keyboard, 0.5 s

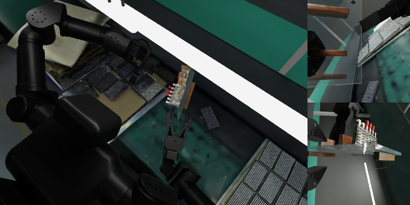R 116 760 386, 22 -29 93, 98 6 -21, 51. L 113 723 507, 87 31 -40, 10 66 74, 13. Camera 1030, 0 87 49, 100 0 0

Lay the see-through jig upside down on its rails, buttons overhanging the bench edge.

R> a5 r6 w12 e1 j2 x1 L> x13
